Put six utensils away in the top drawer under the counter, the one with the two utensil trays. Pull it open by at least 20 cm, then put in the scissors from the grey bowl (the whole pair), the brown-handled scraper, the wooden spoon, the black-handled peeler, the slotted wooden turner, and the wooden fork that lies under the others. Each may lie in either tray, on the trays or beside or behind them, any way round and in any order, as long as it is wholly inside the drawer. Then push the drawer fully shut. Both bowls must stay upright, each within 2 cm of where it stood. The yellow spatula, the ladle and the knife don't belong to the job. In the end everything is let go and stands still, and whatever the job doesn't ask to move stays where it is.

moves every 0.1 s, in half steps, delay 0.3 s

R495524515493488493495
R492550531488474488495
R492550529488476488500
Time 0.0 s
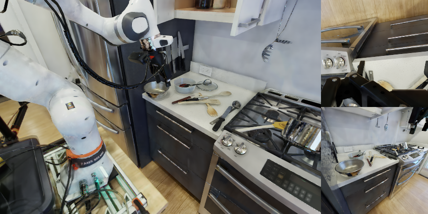C536 R501591416525596493449520584087e401495341

R491562535487472485495
R496566540485468483495
R498552534487474485500
R497560538487472485495
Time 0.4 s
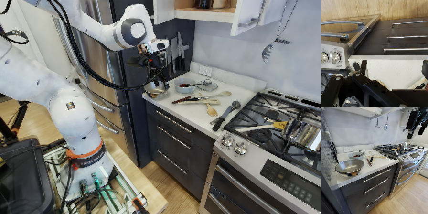C536 R499596419530595491442526577081e402494343

R498564542485470481495
R502552533489476484500
R499560536487474485495
R500564541485470483495
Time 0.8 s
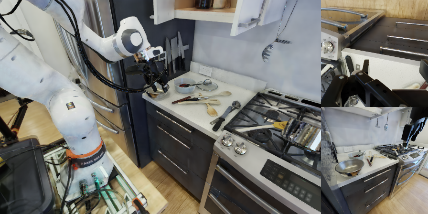C536 R497605425539592490433536565074e406493348

R504552533488476486500
R498562540488474486495
R499566547487470485495
R500552541490476488500
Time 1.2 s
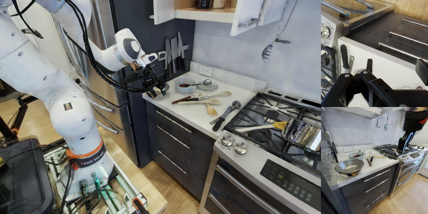C536 R496613430549587489428547551067e410492355

R498560551490474490495
R501564559488470488495
R503552549492476490500
R502560553490474488495
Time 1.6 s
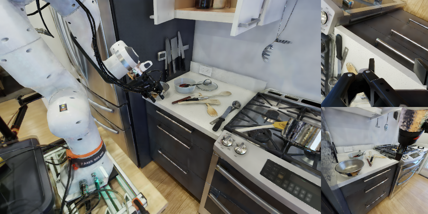C536 R494622434557582490425556535061e416491363

R503564558487472485495
R505552550490478488500
R499562557490476488495
R499568561487470485495
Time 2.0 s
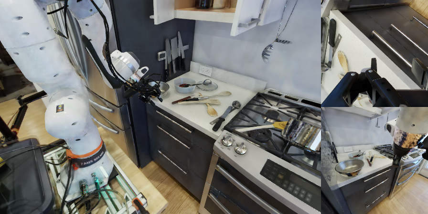C536 R493631439564577495425563519054e428492370

R500556553490476488500
R493566558488474488495
R494570562487470483495
R498558551490476486500
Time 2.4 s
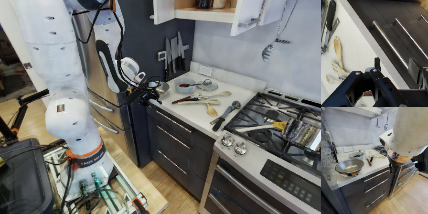C536 R492639445570572500429570503047e442496377

R500568553490476486500
R506574556488474486500
R509564551490476486500
R511574551488476486492
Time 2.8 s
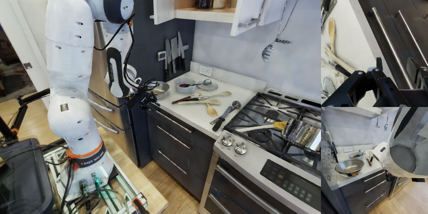C536 R490647451574567506434574488042e454503385

R517578552487474485492
R520578553487474485494
R523576549486478487500
R526566544488482488500
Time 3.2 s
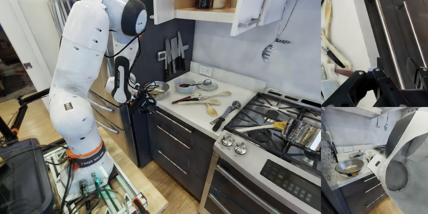C536 R490656457578562512442578475037e462512394

R527554540492484490500
R526542534494486491500
R523532529493490493500
R522524525495492493500
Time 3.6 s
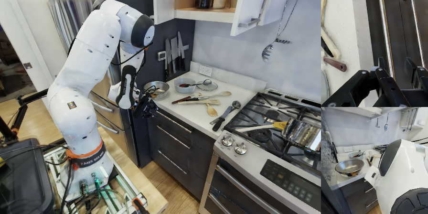C536 R492667462579559518449579465034e467521401

R518520524495492493500
R518518524495492493500
R516518521495492493500
R516518521498492491500
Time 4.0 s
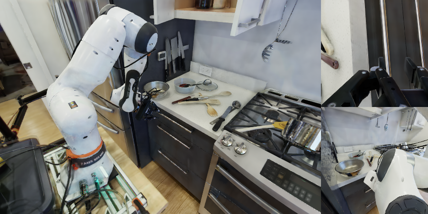C536 R494672464579558520452579461034e470527404

R515514519497494493500
R513510515497496493500
R512504514499496496500
R512500512499496496500
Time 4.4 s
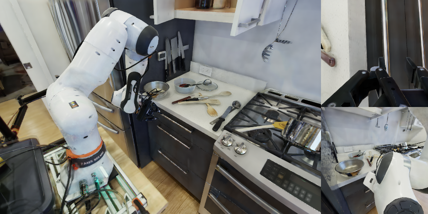C536 R495674466579557521454579459034e470529406

R512498512499496496500
R510498510499496496500
R508500510
R505500507
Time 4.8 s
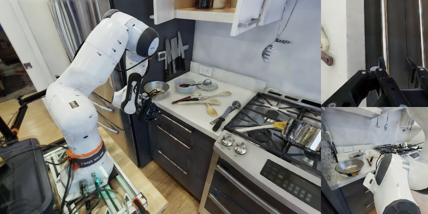C536 R495675466580557521455579458034e471530406

R502502502
hold
hold
hold
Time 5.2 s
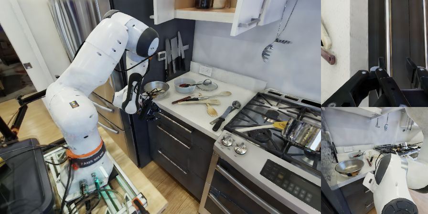C536 R496675467580556522457580458034e471531407

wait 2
R523518506
R546536515
R544536513
R542542514
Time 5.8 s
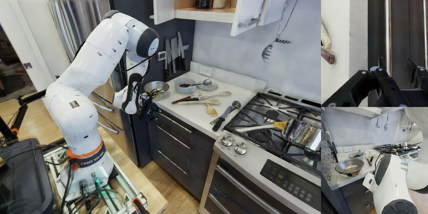C536 R496675468580555522457580457034e471532407

R536544515
R528536513
R522532512
R511522508499500506500
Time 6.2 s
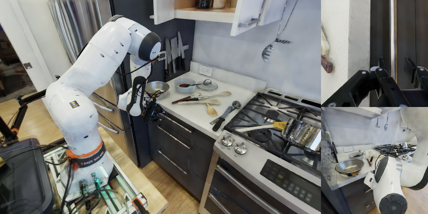C536 R503679469582553522459581458034e473535408

R503516507499500506500
R499510506501500506465
R497508504501500506465
R497506504501500506468
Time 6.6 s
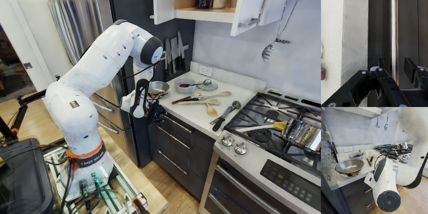C536 R507682470582553522459581458034e475539409

R496506501501500506477
R498504502499500506486
R498502502499500506487
R475502479499500504487
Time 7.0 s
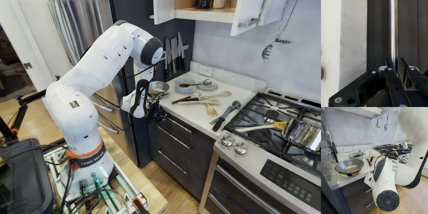C536 R507683471582553522459581458013e475539409

R455502459
R448502451
R428502431494500511490
R410504416489500516490
R400504406486502520490
R391504398481502525490
R388506393478502528490
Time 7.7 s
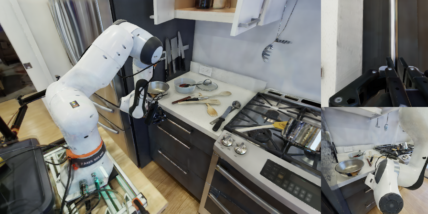C536 R505683468581554522459580457013e474538409

R390506395476502530490
R390506395474502532490
R391506398474502532490
R395508401476502532490
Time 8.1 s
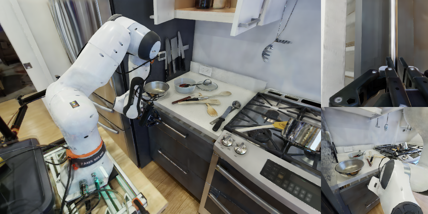C536 R495683458578560519454575452013e472533407

R393508400476502532490
R391508398474502532490
R393508400474502532490
R389510397474502532490
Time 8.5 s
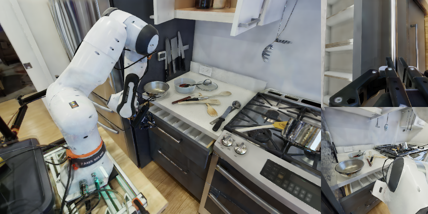C536 R484683448571569512447565445013e470528405

R388510395474502532490
R389510397474502532490
R388510395473502534490
R389510397473502534490
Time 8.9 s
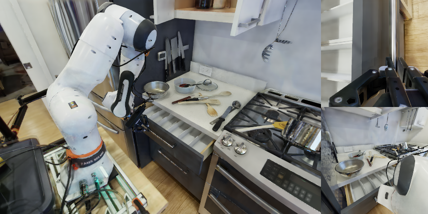C536 R474683438565576505441554440013e469524403

R393512400476502532490
R410512418481502527490
R417512425483502525490
R425512433483502525490
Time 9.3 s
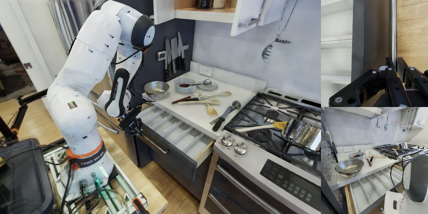C536 R464683428557582497436541435013e467521401

R430512438483502523490
R434512441483504523490
R438512443484504521490
R439512446486504520490
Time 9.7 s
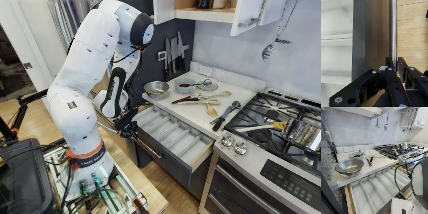C536 R457683422552585492434534433013e466520400

R441512448486504520490
R443512448488504520490
R443512448488504520490
R442512450488504518490
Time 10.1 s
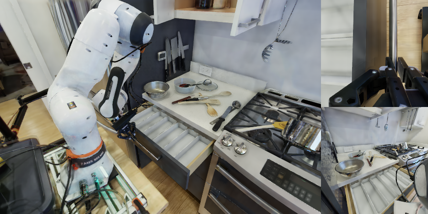C536 R454683419549586489433529432013e466519400

R448512453488504518490
R451512458489504516490
R455512461491504517490
R456512463491504515490
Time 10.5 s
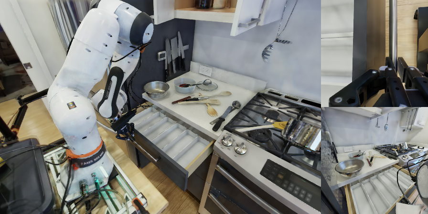C536 R452683417547587488433527431013e466519400

R458512464491504515490
R458512465491504515490
R458512465491504515490
R458512465491504515490
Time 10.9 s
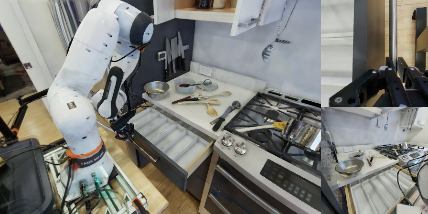C536 R452683416547587487432526431013e466519400

R477504481491504515490
R494498497491504515490
R494498497491504513514
R494498497494504511514
R494496497497502507514
R497496493497504506507
R498466487495504503500
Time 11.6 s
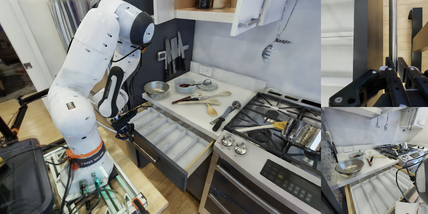C536 R451683416543589485431522431016e467519399

R499436485496504501500
R504402491500508500500
R510374490505512497500
R529352495507522495500
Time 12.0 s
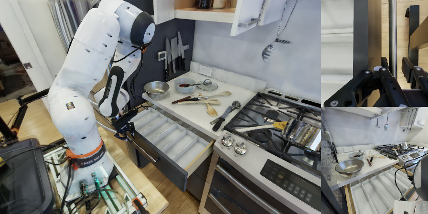C536 R450682417540590484430519431026e467517397

R547338499509530494500
R577356515512536490500
R601376527515540487500e318422406
R606414532513540486500
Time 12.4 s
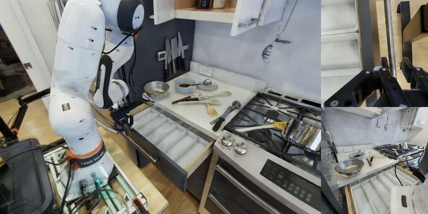C536 R448669420533592480423514438026e457506387

R595446536512538492500
R580472538509536498500
R573490542507536503500
R571498546505536505500
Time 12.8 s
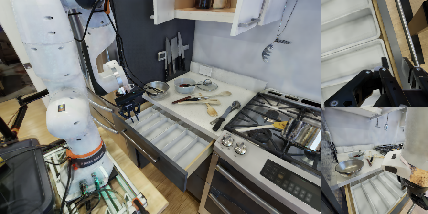C536 R460652428532593481413521456026e438494375

R566504549503538505500
R563508553503540507505
R561510554503542507505
R561510554503542507500
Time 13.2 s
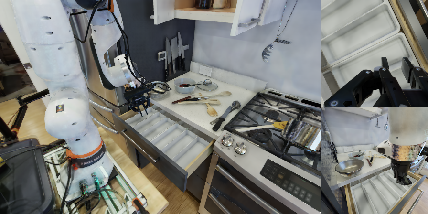C536 R473648436529594483407524471026e441495375

R561508554503542507500
R561508556503542507500
R561506556503540507500
R560506558503540507500
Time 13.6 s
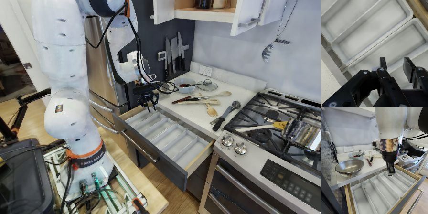C536 R484647446524595483403523488031e452499378

R560506558503542507500
R558508560503542507500
R557508562503540507500
R557508564503540507500
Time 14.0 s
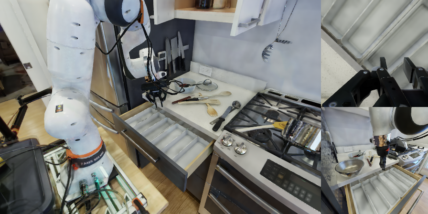C536 R495646455519597484402521506031e461504380

R555506563503540507500
R555506565503540507500
R555506565503540507500
R555506565503540507500
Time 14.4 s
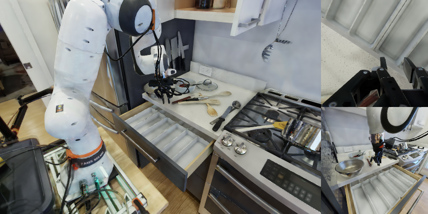C536 R506646465515598487405518524031e468509383

R554506567503540507505
R554506567503540507505
R554506567500540508505
R556506570502540509500
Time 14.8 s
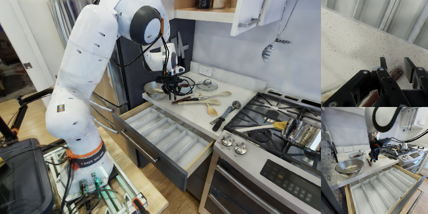C536 R517645474511599490410514541031e475516386

R556508572502542509500
R554508569502540509500
R548512566502540509500
R543514563502538509500
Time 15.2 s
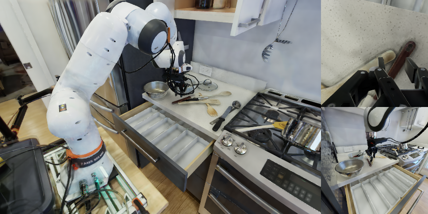C536 R527645484508599493418510557036e479524391

R534516555502534509500
R526516548500530508500
R517518538500528508500
R509518530499526508500
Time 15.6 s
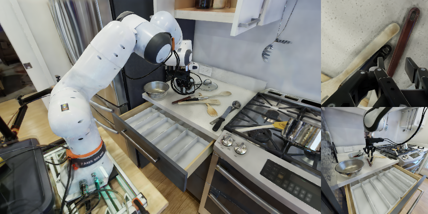C536 R537645492505600497429506570037e483533396

R503518525499524506500
R500516520499520506500
R497514518499520506500
R497512518499518506500
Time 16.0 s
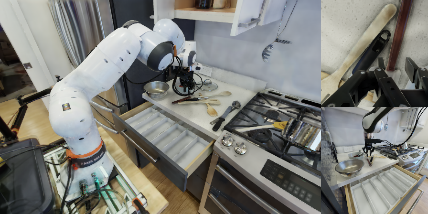C536 R542647497503600499437502578037e485540399

R497512516499518506500
R493512515497516506500
R490510510497512506500
R484506507495510505500
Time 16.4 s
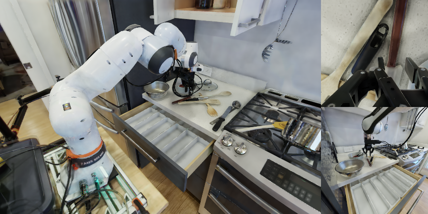C536 R544649499502600501442500582037e485543400

R483504505495508505500
R483502503495508505500
R481502503495508505500
R485502501495506503500
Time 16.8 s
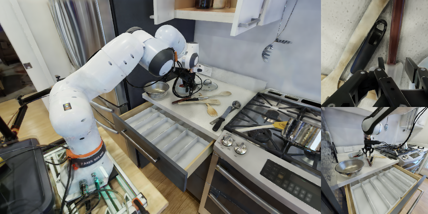C536 R545650501502600502445499583037e486545401

R489502502
R496502499
hold
hold
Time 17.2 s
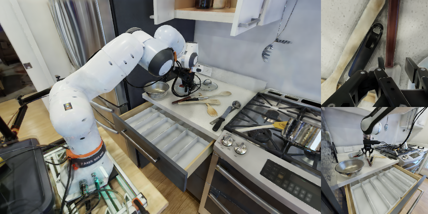C536 R543650501500600501447500585037e485546402

hold
hold
hold
hold
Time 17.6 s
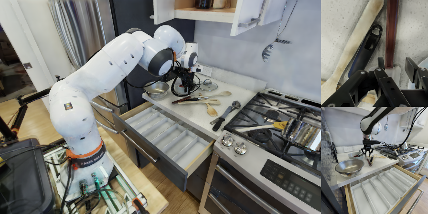C536 R543650501500600500448500585037e485547403

R506518509
R513536519
R513548519
R509554516
R506548511
R508538510
R500500500500500500500
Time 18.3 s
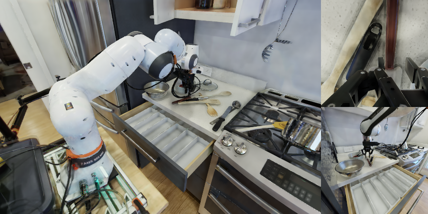C536 R544654502499600500449500586037e485550404

R500500500
R500494500
R500494500
R502494500512500492500
